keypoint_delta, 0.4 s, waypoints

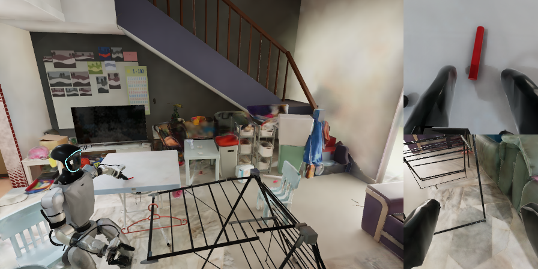R -371 891 783, 95 31 -6, -9 10 -99, 72. L -650 878 1529, 49 66 57, 76 -1 -65, 40. Camera 907, 0 31 95, 100 0 0

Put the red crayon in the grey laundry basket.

R500500500 L526504533484521485493520481
